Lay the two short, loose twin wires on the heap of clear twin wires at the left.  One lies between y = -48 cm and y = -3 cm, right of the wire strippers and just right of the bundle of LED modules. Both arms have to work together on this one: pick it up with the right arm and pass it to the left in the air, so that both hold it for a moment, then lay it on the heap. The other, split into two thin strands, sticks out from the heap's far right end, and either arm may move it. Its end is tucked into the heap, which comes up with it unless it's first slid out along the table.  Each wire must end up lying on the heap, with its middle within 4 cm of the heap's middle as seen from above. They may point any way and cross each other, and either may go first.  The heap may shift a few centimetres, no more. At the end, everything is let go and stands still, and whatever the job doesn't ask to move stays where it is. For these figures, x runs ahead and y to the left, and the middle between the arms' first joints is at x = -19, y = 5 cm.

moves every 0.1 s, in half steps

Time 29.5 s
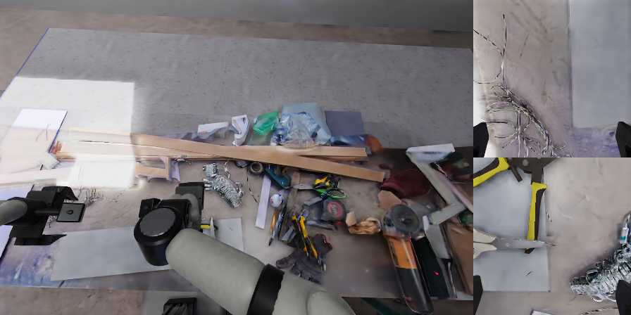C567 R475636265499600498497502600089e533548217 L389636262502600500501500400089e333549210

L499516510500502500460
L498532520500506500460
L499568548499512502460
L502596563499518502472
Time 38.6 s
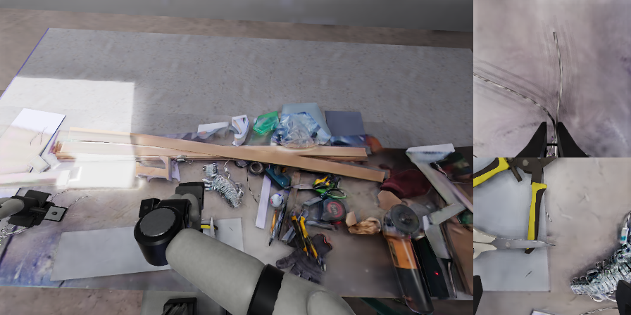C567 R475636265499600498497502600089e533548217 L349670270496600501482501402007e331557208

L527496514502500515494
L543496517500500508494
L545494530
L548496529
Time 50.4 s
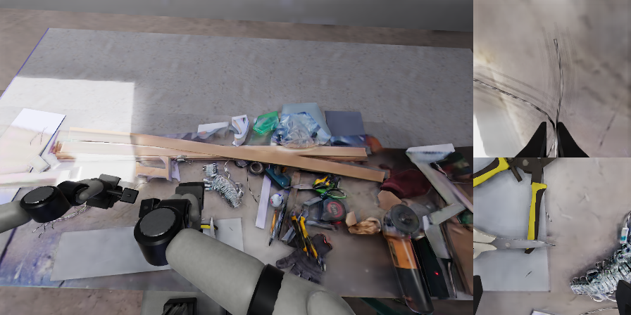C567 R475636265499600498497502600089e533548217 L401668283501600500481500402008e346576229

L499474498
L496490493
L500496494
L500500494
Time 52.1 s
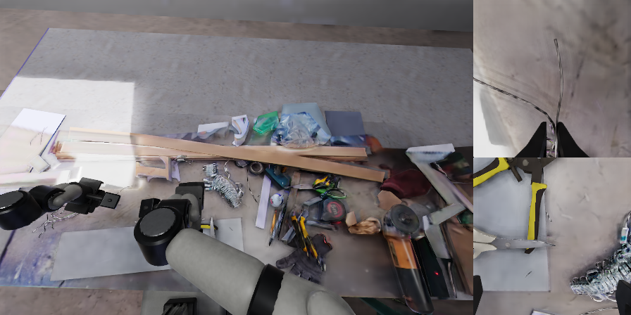C567 R475636265499600498497502600089e533548217 L387665277500600499481499402007e339567221

L369494470502500501494
L373492471
L375492472502502501494
L396496478
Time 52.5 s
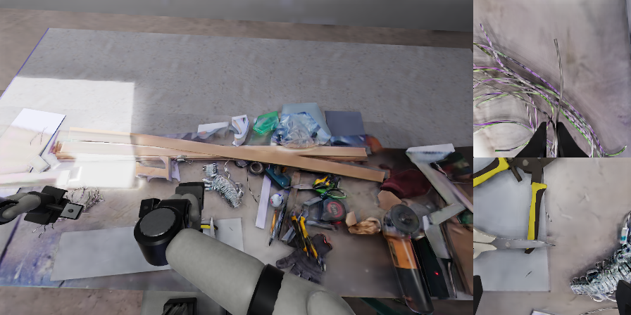C567 R475636265499600498497502600089e533548217 L363664271500600499479499402007e332557210

L411504484
L448520493
L473536494
L490534497
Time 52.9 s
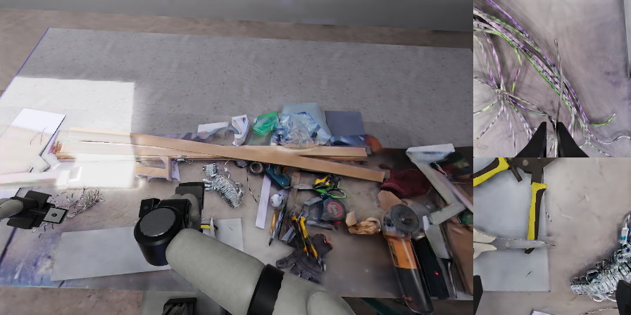C567 R475636265499600498497502600089e533548217 L352667268499600499481499402007e331555207

L501526502
L503510511
L502504509
L500502508
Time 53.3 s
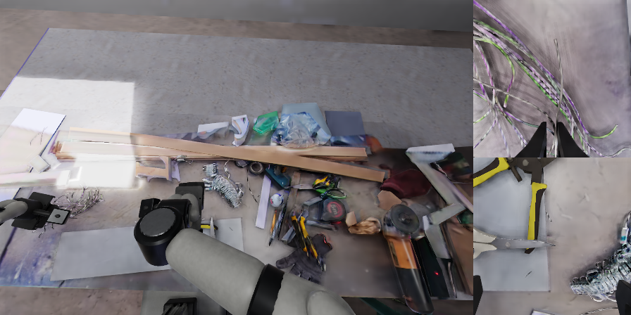C567 R475636265499600498497502600089e533548217 L353670268500600499481499402007e331557207

L498502508
L498502508
L500502508
L501500504
hold
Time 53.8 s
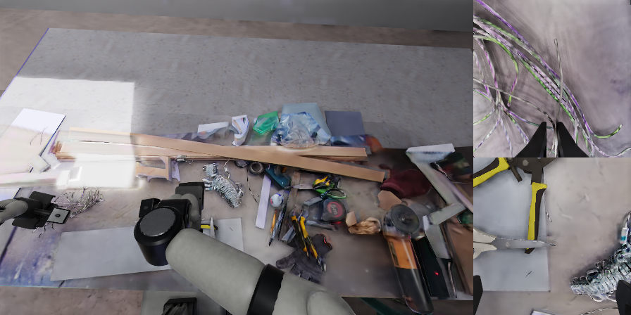C567 R475636265499600498497502600089e533548217 L353670268500600500480500402007e331557207

hold
hold
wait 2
R511506505500508500460 L500500500500500500518
R522512509500514500460 L500500500500500500518
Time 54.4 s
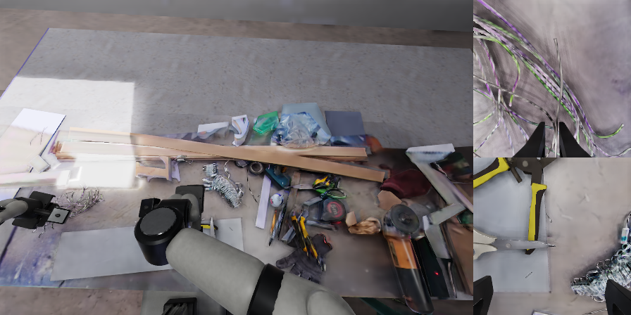C567 R475637266499600498499502600065e533549217 L353670269500600500480500402016e331557207

R551526519500532500460 L500500500500500500514
R578538527501548498466
R596548528499556498482e505510497 L500484500
R595552524496558499495e504514499 L500470500
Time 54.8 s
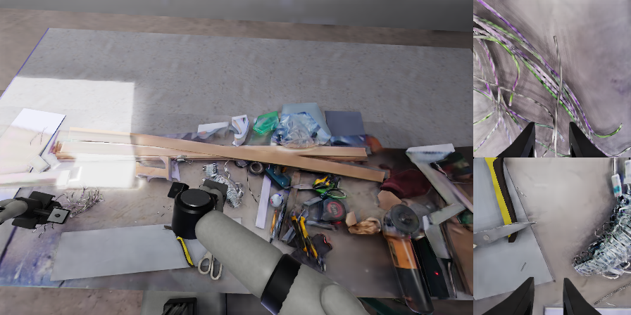C567 R490644271499600498532502595019e535552216 L353669269500600500480500402023e331556207

R597546533501560498500 L501444498
R594546536501560498500 L501422498
R598560522497560497500 L501432498
R595562524499558498500 L499456496
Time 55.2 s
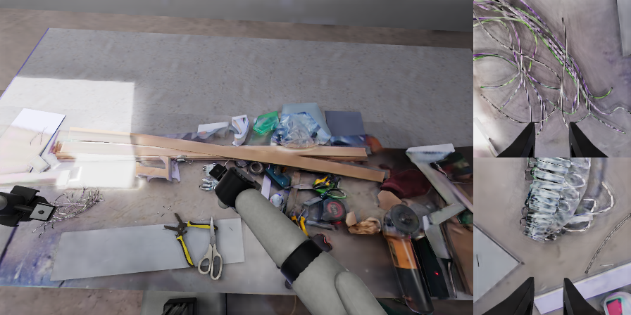C567 R510653279500600500569500573019e535558217 L352656270499600502479502402023e330549203

R575558522498550501500 L503482490
R567554520498544501500 L507496490
R542538514500530500500 L507500492
R522526509500520500500 L507500492
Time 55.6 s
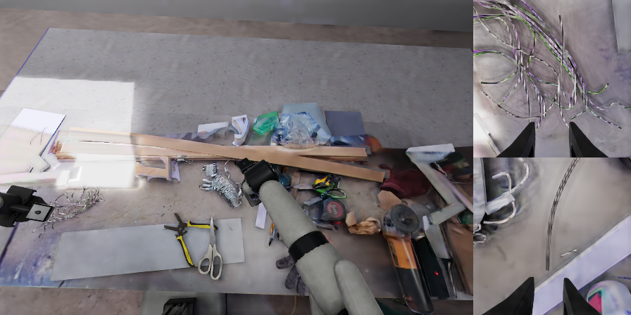C567 R523662283501600500586499552019e535565219 L352655270499600502479502402023e330548203

R506514502499508502500 L507500492
R499504502 L507500492
R500502500 L504498495
hold
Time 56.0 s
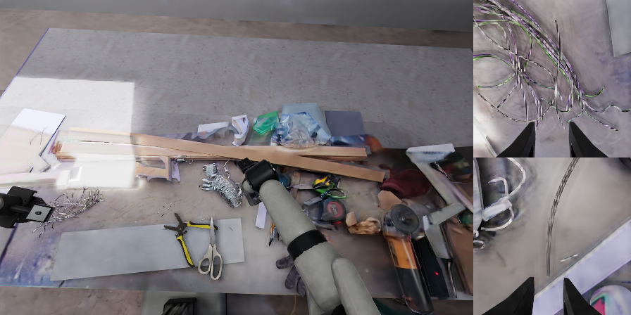C567 R523663283500600500587500550019e535567219 L352655269500600501480501402023e331548203

hold
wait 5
R499510504
R496522505500502500500
R490534505
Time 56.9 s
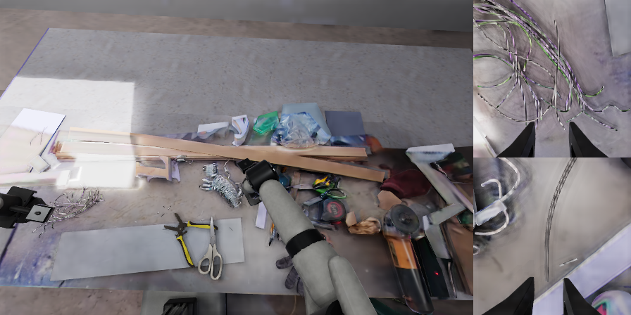C567 R523666284500600499587501549019e534569220 L353655269500600500480500402023e331548202

R488540507500502500500
R491532508
R494522505
R498514506
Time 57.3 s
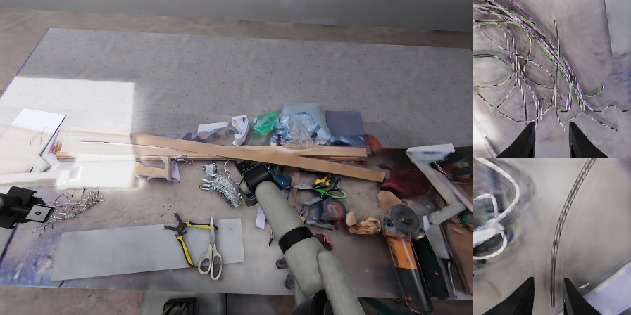C567 R522671284500600499588501548019e532573221 L353655269500600500480500402023e331548202

R501512504
R499510504
R497508503
R499504504
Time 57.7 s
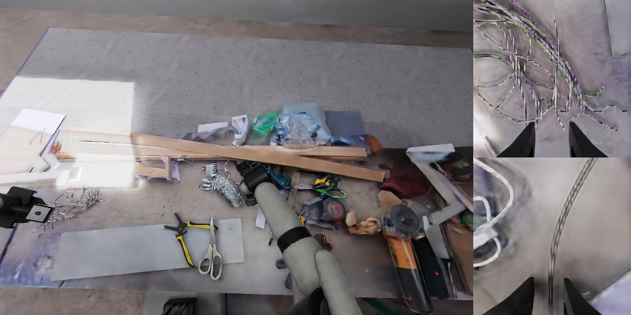C567 R522673284500600499588501548019e532574222 L353655269500600500480500402023e331548202

R499502504
R499502504
R498502506
R498502506
R499502504
R499502504
R499502504
R499502504
R499502504
R499502504
R499502504
R499502504
R499504504502498501495
R499508504502498501495
R497508503500500500490
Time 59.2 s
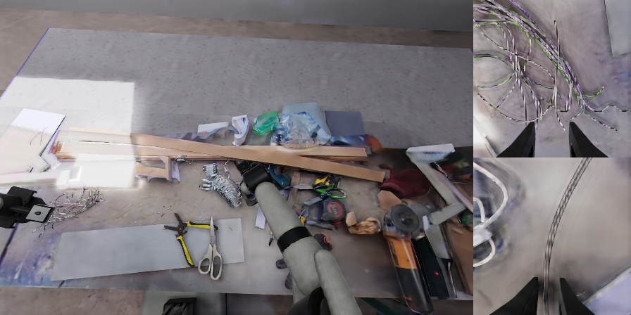C567 R523673284501600499588500548012e532574222 L353655269500600500480500402023e331548202

R496508501500500500492
R492508500499498502494
R488506497
R490506499
